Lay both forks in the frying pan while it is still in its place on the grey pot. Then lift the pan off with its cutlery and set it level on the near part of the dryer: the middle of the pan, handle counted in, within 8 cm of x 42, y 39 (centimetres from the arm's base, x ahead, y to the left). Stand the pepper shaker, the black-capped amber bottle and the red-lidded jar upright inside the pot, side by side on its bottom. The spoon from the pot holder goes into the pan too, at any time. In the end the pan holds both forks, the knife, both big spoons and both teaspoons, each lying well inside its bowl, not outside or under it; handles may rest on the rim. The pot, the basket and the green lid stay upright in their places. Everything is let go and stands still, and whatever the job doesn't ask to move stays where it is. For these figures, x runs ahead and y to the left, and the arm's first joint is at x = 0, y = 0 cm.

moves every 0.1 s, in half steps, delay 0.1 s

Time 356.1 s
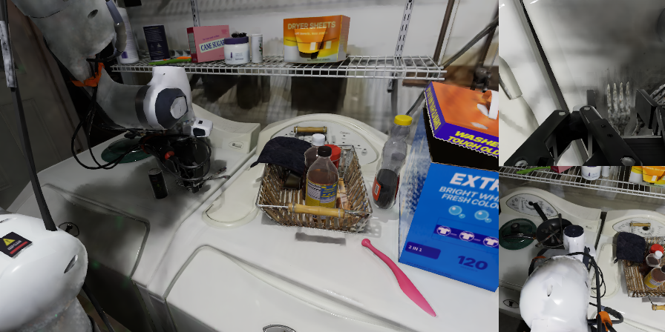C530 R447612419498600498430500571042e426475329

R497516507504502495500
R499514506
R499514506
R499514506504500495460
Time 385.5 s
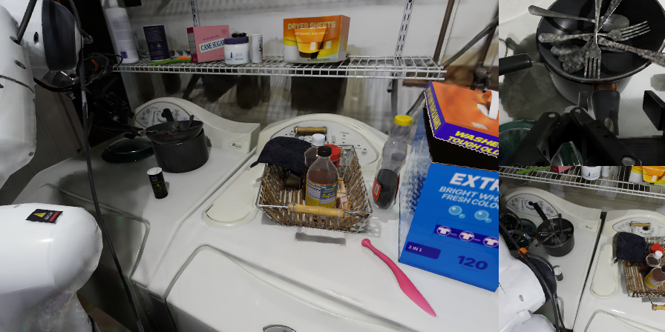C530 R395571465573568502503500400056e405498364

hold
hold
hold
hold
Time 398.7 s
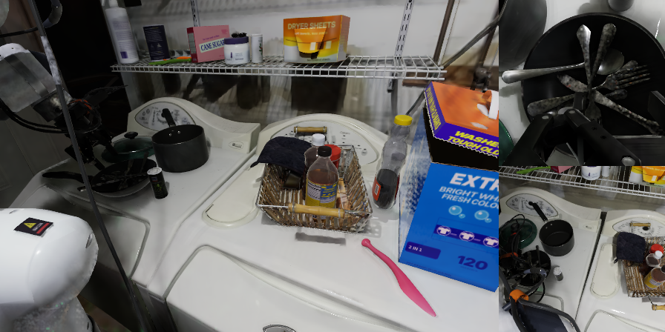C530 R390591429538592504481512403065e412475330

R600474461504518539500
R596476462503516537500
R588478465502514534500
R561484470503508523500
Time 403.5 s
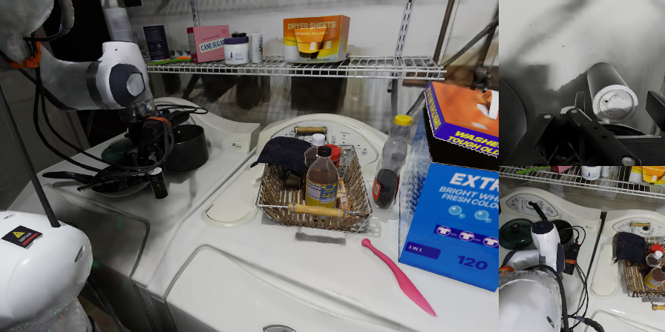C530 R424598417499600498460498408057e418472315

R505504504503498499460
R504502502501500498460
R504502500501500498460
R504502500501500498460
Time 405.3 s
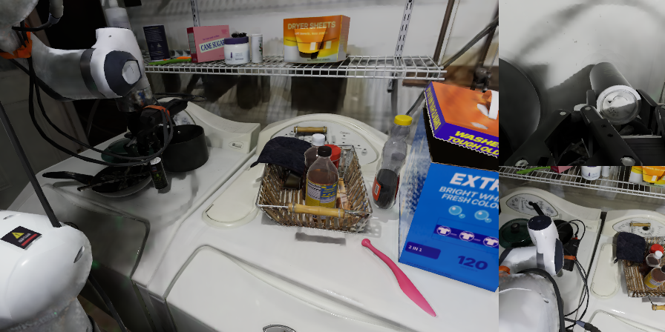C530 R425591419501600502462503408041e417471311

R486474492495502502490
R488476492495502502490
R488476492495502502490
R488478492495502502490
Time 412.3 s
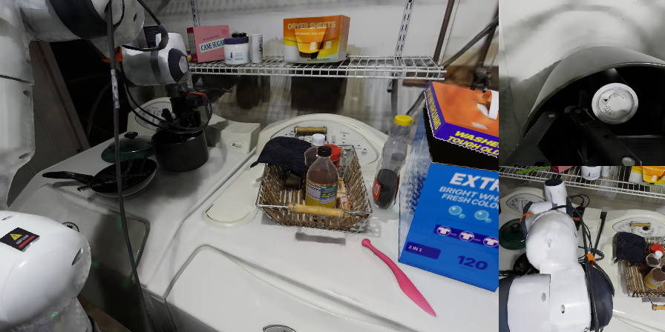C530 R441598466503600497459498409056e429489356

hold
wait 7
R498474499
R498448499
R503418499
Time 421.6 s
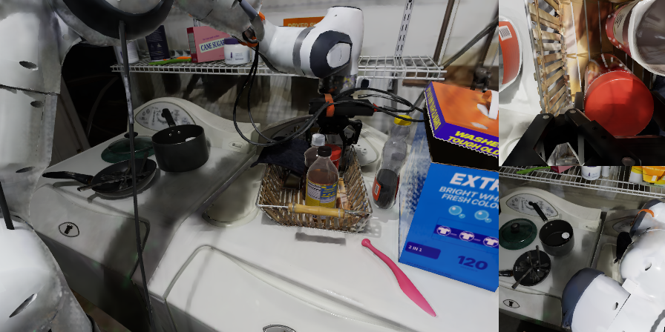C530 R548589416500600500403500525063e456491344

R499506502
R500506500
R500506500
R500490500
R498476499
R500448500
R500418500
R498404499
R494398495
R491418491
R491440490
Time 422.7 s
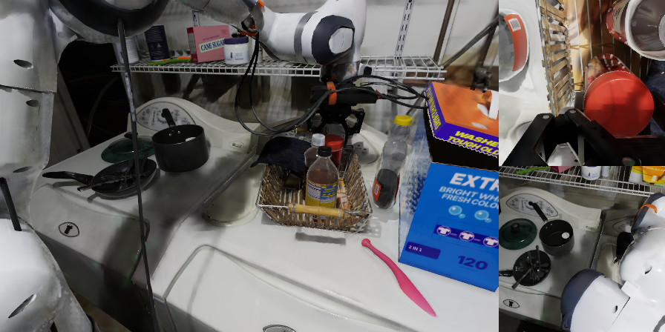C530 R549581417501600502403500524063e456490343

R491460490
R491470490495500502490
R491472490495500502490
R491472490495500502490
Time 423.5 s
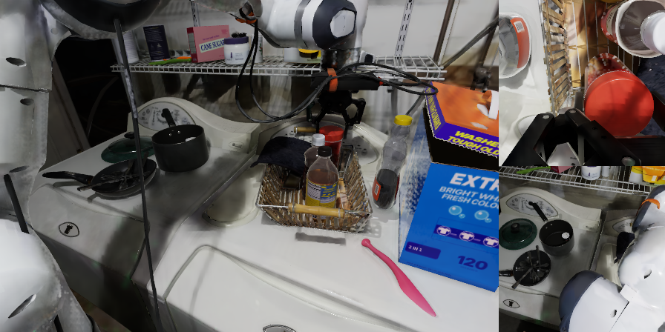C530 R548575416500600500403500524063e455489342

hold
R500506500
R500506500
R500506500
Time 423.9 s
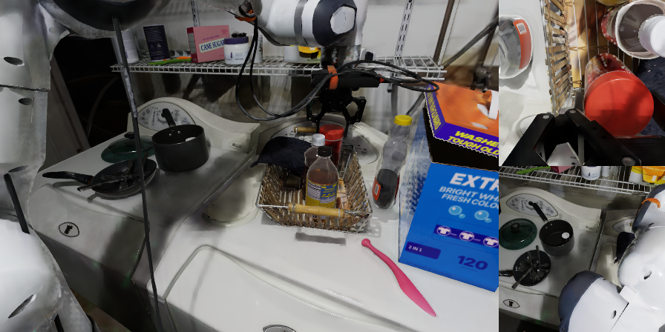C530 R548574416500600500403500524063e455489342

R500506500
R500506500
R500506500
R500504500
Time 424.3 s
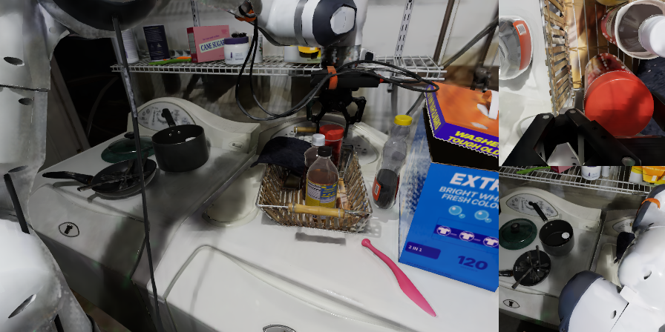C530 R548574416500600500403500524063e455489342

hold
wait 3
R501474503
R501448503
R499428513
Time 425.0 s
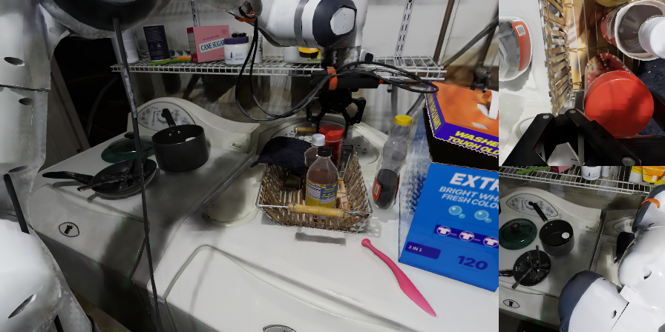C530 R548574416500600500403500524063e455489342

R493414521
R482414540
R472422558
R461434568
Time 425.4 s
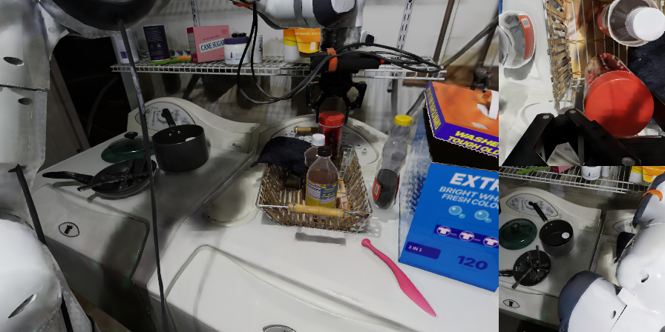C530 R547564419500600500403500525063e454489342

R455446572
R450458572
R448466569497496501490
R441472564496494500490
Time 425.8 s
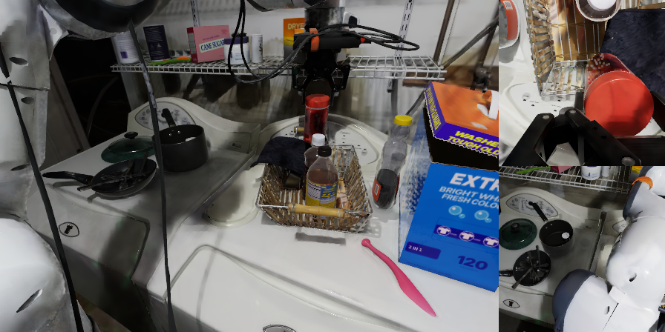C530 R539556429500600501403500524063e452489344

R435476557496492500490
R431478552496492498490
R426480548498492499490
R420480541498492499490
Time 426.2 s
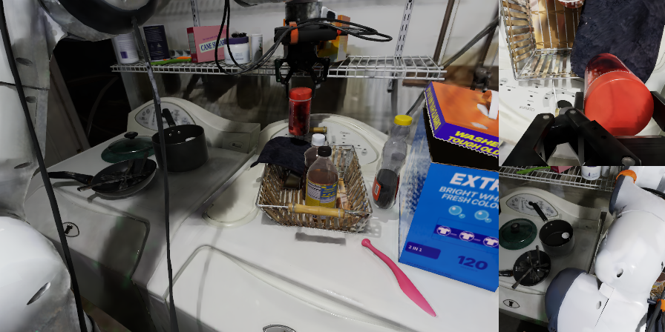C530 R529553437500600500402500521063e450490347

R416480537497492501490
R410478530497490501490
R408480525497490501490
R407484522497490501490
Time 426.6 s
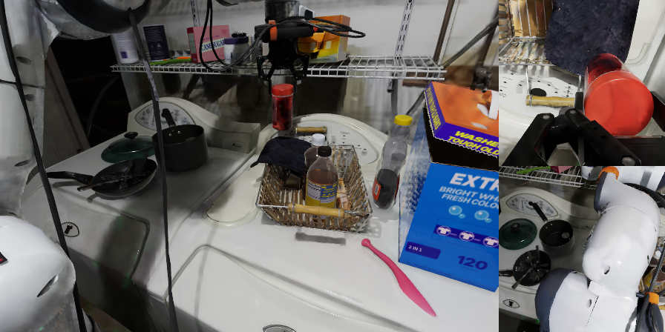C530 R518552445501600499401501516063e446489348

R405486517497490501490
R404488514497490501490
R404490514497490501490
R404490514498488499490
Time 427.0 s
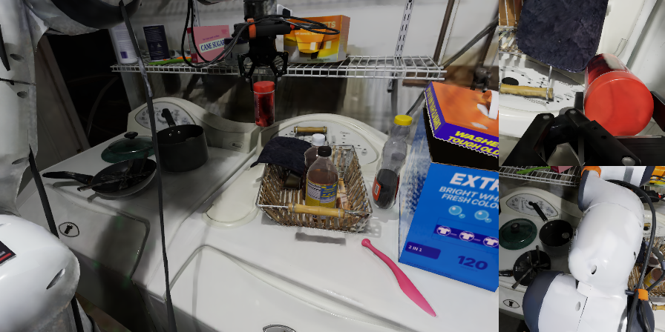C530 R505551451501600499401501511063e442487349

R404492514498488499490
R406492515498488499490
R408492516500490500490
R409492518500490500490
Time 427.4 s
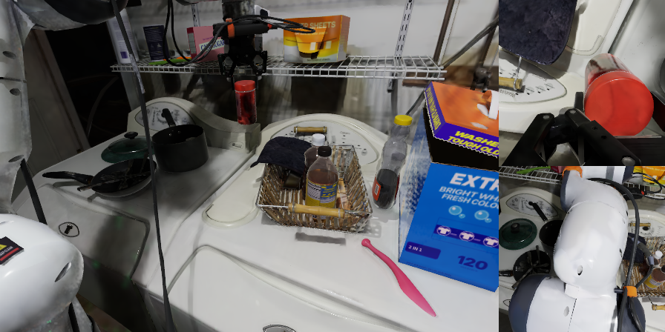C530 R491550455501600498400501505063e438486348

R410494519500490500490
R411494522498488499490
R411494522498488499490
R412496525498490499490
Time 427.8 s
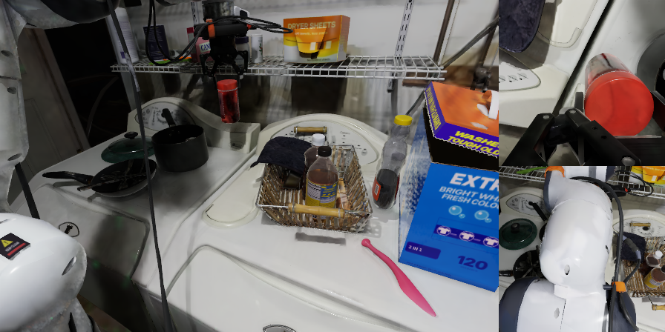C530 R477550460501600498400501500063e435485349

R414496525498490499490
R415498528498490499490
R418500531498490499490
R419502534498490499490
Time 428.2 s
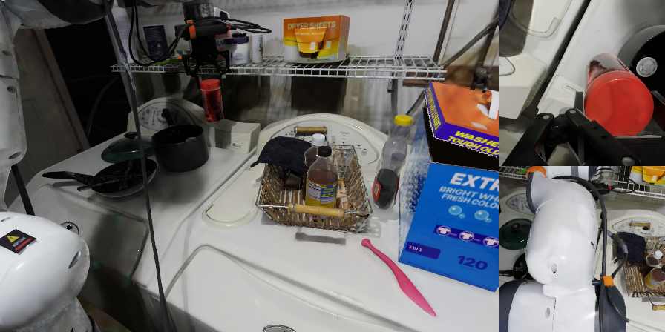C530 R463550465502600498400502494063e432486350

R421506539497492501490
R423508545497492501490
R424508547497492501490
R423512549498492499490
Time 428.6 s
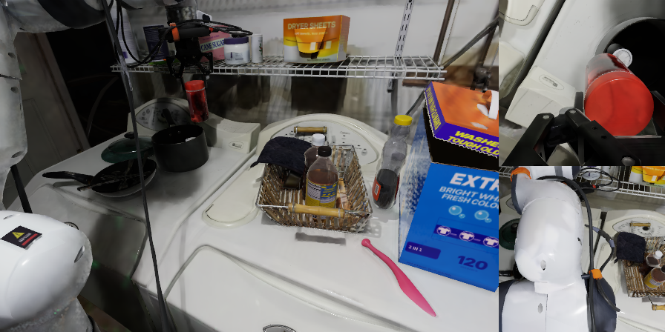C530 R450551469502600498401502490063e429487353

R423514549496492498490
R423520549496494498490
R424524547
R437540544
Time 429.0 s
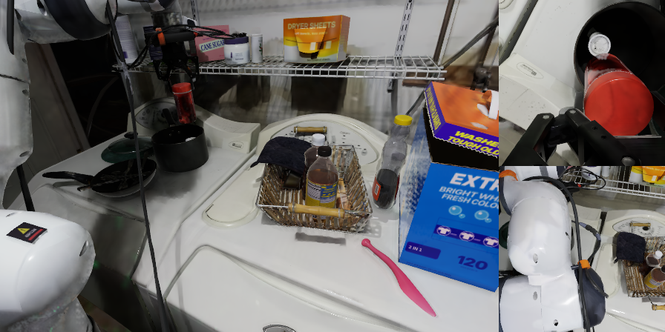C530 R438554476503600497401502486063e426490358

R449554536
R471570526
R488580523
R498588519
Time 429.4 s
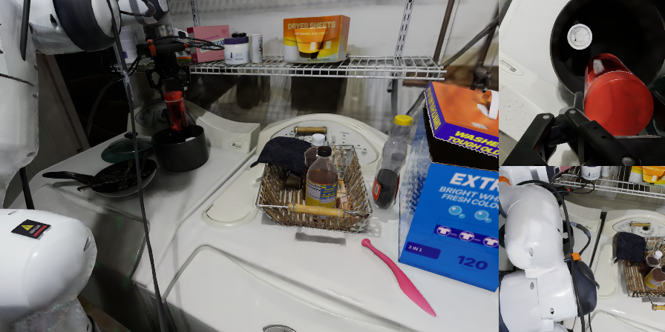C530 R430562479503600495401502485063e424494362

R501594512
R502590505
R504578502
R504564500
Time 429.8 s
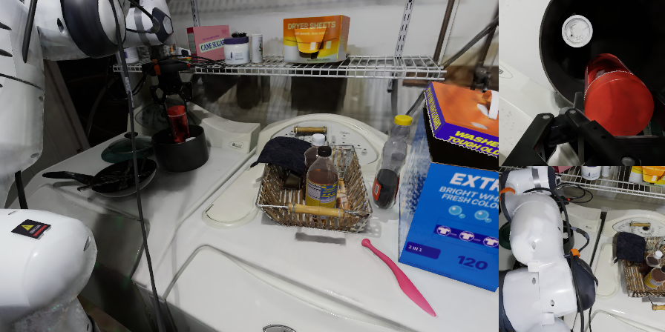C530 R430576481503600495401502485063e424496364

R504540500
R504530500
R505526502
R505526502
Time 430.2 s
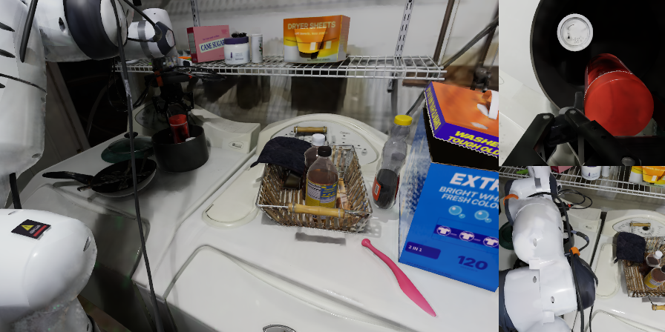C530 R429583481503600495401502485063e424497365

R505522502
R505522502
R507522503
R507518503
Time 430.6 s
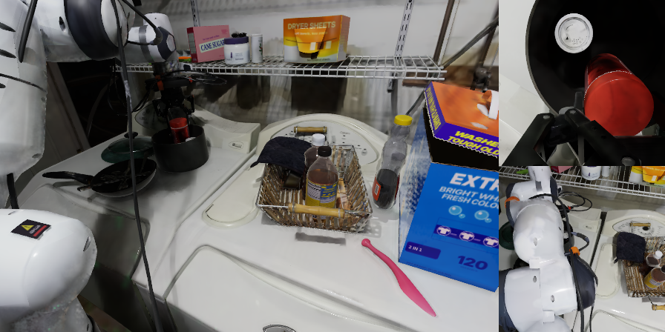C530 R429586480503600495401502485063e424497365

R507518503
R506520505
R506518505
R506514505
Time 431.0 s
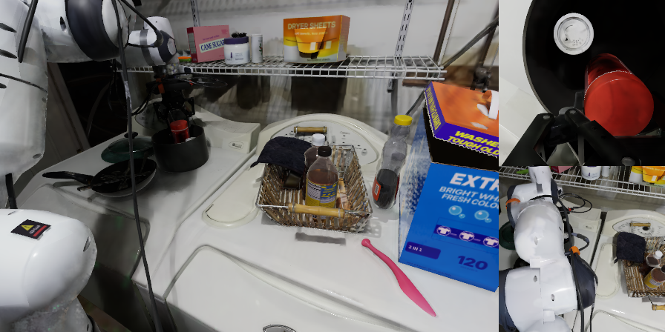C530 R429588480503600495401502485063e425498365

R506508505
R506504505
R506504505
R505504502
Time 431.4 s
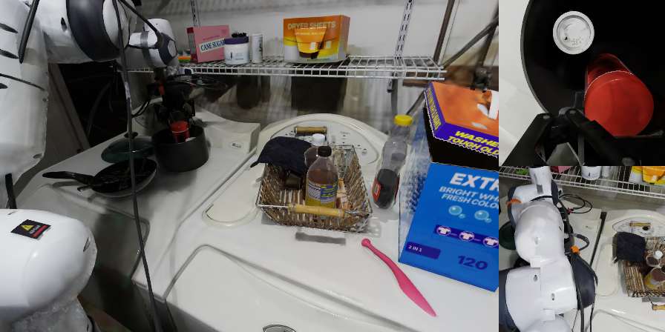C530 R430589481503600495401502485063e425498366

R504502500
R503502499502500501515
R501500498500500500515
R499498497500498500515
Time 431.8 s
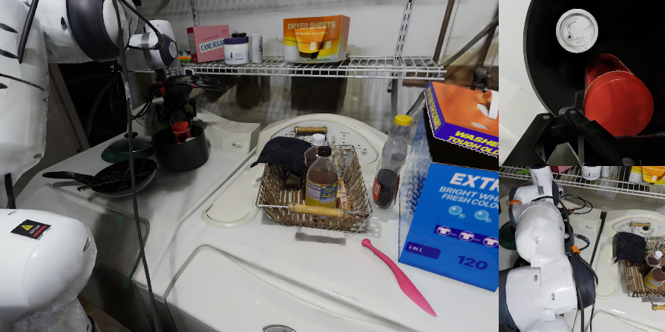C530 R430590481503600496401502486066e425498366

R497496497499498502509
R497498497
R497498497
R497500497
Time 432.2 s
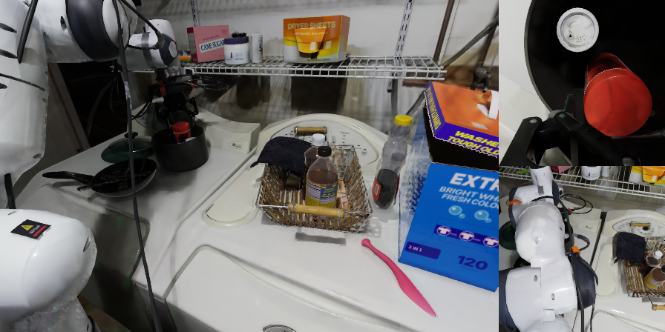C530 R430589481503600497401502486078e425498366

R497502497
R497502497
R497502497
R497502497
R497502497
R497500497
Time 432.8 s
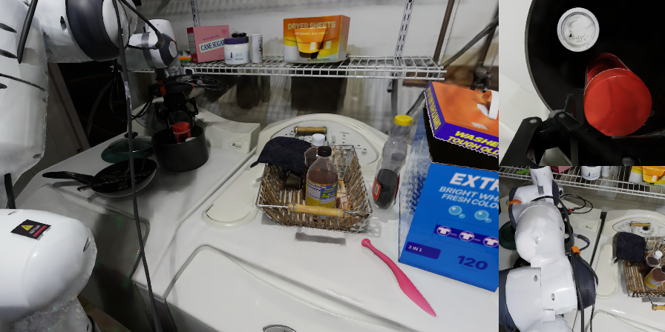C530 R430589481503600497401502485078e425498366

R497500497
hold
hold
hold
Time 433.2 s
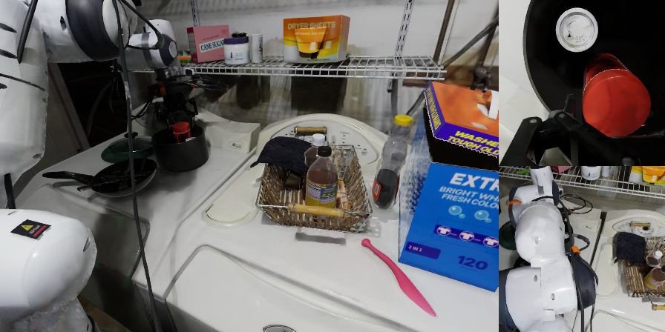C530 R430590481502600497401502485078e425498366

hold
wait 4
R500474500
R500448500
R510428491
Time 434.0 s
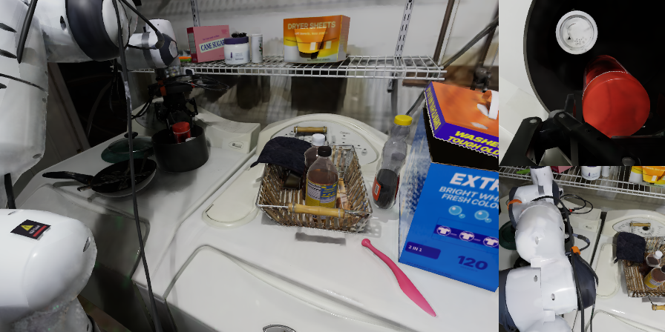C530 R430589480502600496401502485078e425497365

R522416486
R536422472
R548434462
R556450453500502500478
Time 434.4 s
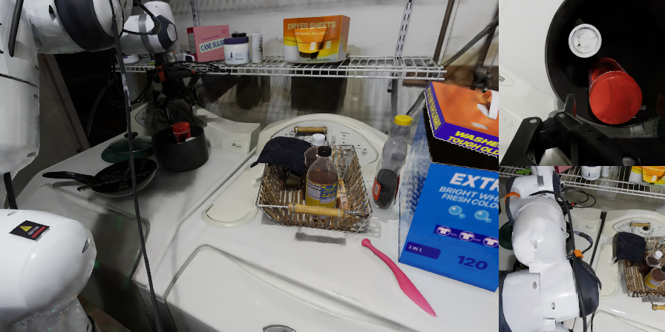C530 R434577478502600496401502485078e425493361

R560462444500502500478
R563472438501500498481
R562476434501500498490
R563480432
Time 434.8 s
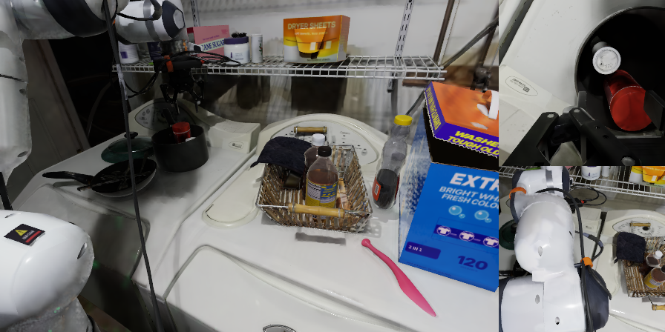C530 R443570471502600496401501485057e428488355

R563482432
R565486433
R566488435
R566492440
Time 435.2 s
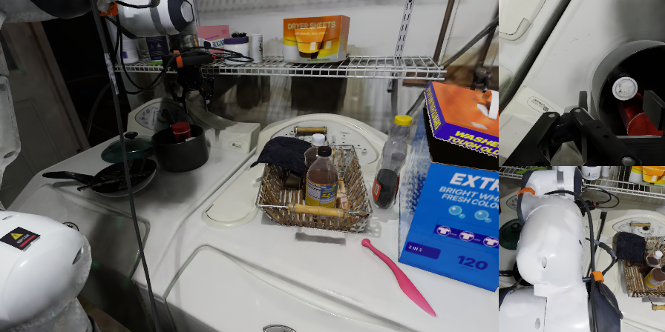C530 R453567460502600494401501485056e429483347

R567494442507500499500
R568494445509500500500
R567494447509500500500
R569494448509500500500
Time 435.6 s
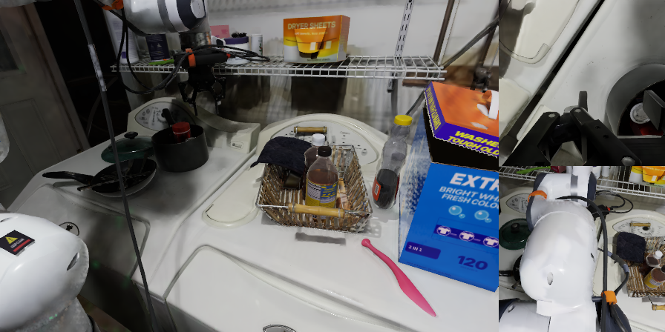C530 R463566450501600493401500485056e430479340

R569494448507500499500
R568494449508500497500
R568494451510500498500
R568494451510500498500
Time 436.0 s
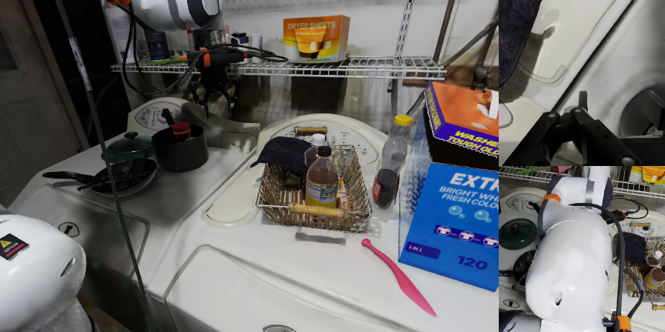C530 R473565440501600493401500485056e430477333

R570494450510500498500
R572492451508500497500
R572492451508500497500
R571492453510500498500
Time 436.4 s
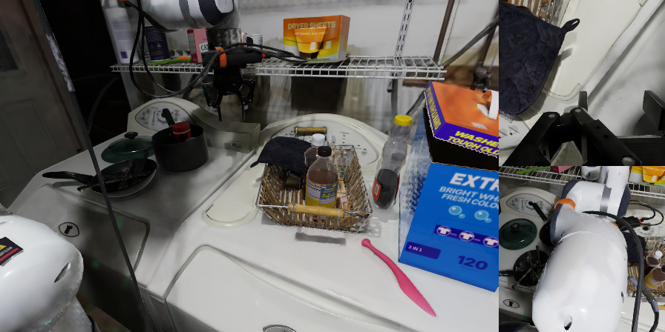C530 R483564430500600494401499486056e430475328

R571492455510500498500
R573492454510500498500
R575492455509502495500
R575492455509502495500
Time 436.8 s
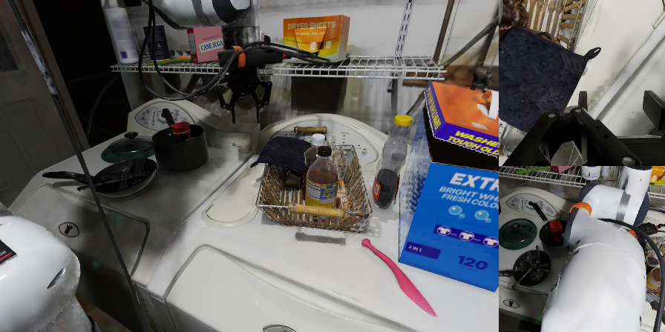C530 R493563420499600495401498486056e431474324

R574492456509500495500
R575490455509500495500
R577490455509500495500
R579490456509500495500
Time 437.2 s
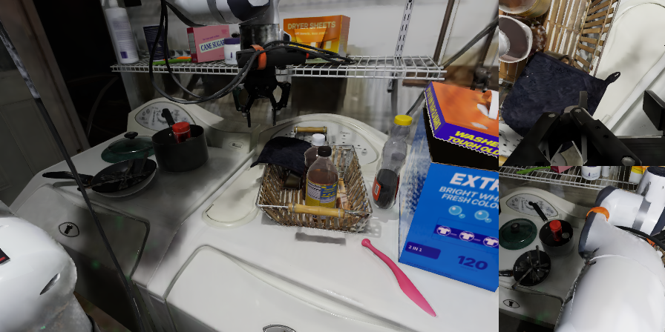C530 R503562411499600496401498487056e431473320

R579490456507500494500
R579490456506500496500
R579490456506500496500
R580490457506500496500
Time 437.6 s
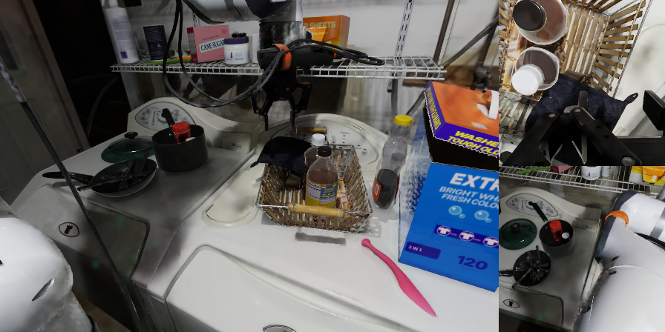C530 R514561401498600497401498487056e432473318

R580488459506500496500
R563486476505500494500
R558486482505500494500
R555484489505500494500
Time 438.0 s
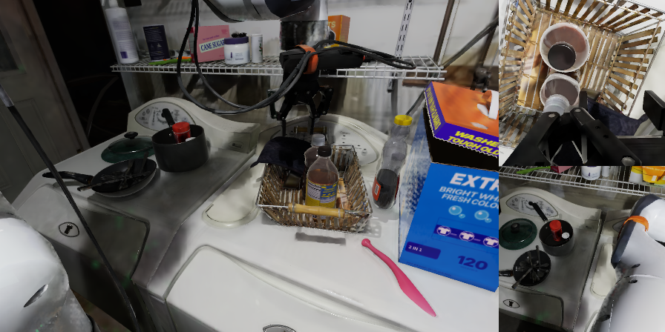C530 R522561392497600498401497487056e433473317

R554486491505500494500
R553486493502500495500
R546488501502500495500
R542488503502500495500
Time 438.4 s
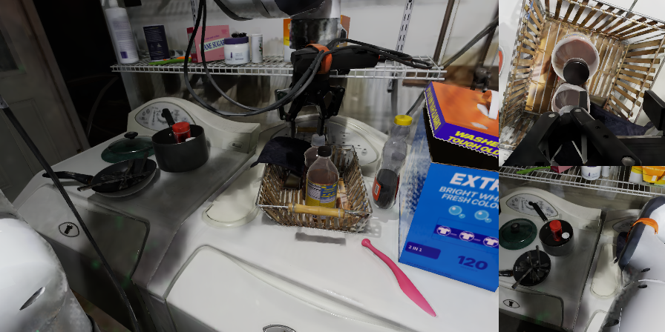C530 R526560388498600498401498487056e434473316

R541490505
R541492505
R542492503
R542492503
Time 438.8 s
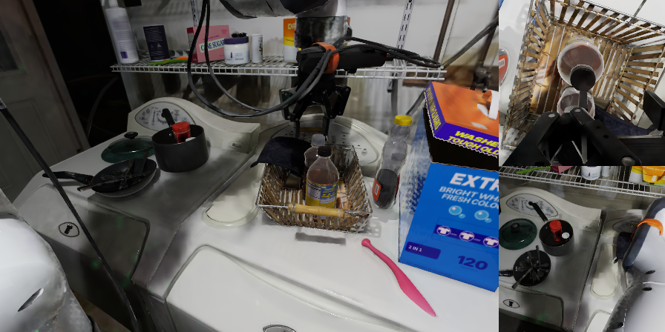C530 R528559386498600499401498487056e434473316

R544492504
R540492509
R536494512
R533496515
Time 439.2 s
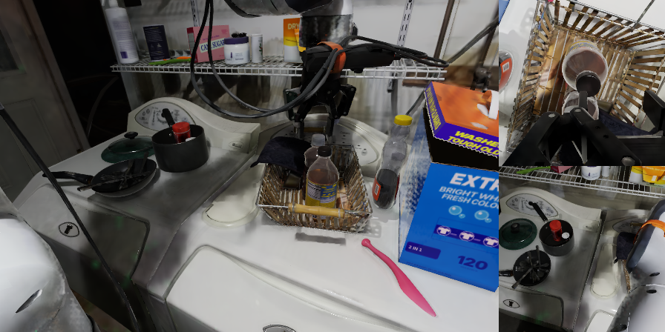C530 R530559385498600499401498487056e434473316

R532496516
R532496516
R532496516
R528496515
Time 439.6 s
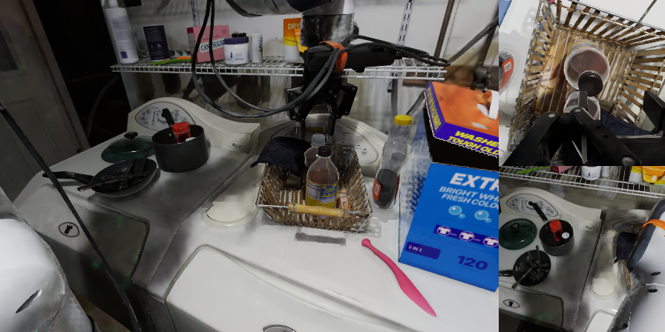C530 R531559385499600499401499487056e435473316

R519500511
R512500508
R505500504
hold
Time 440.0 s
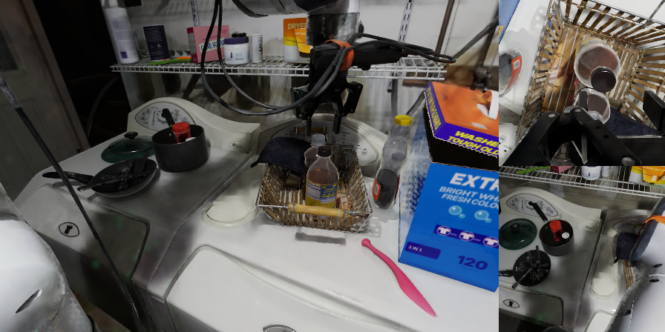C530 R534559387500600499401500487056e437474318

R496498500
R495498498
R495498498
R495498498
R494498499
R494498499
R494498499
R495498498
R495500498
R495502498
